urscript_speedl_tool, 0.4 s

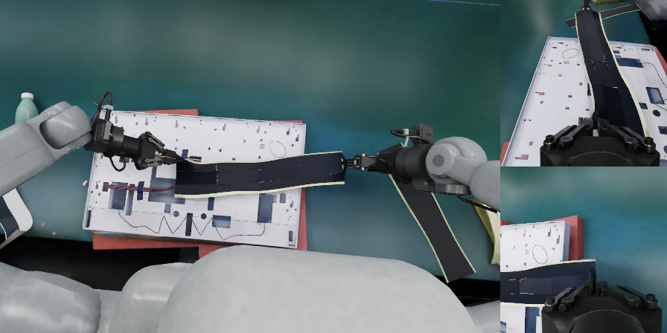R 244 932 224, -45 87 21, 89 45 3, 9. L -178 933 231, 73 68 -6, -7 -1 -100, 9. Camera 1073, 0 97 22, 100 0 0

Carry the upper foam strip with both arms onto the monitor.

speedl(in_tool([-0.032, -0.127, 0.061, 0.02, 0.05, 0.10]), a=5) # right
rq_move(255) # right
speedl(in_tool([-0.098, -0.004, -0.103, -0.05, 0.00, 0.06]), a=5) # left
rq_move(255) # left
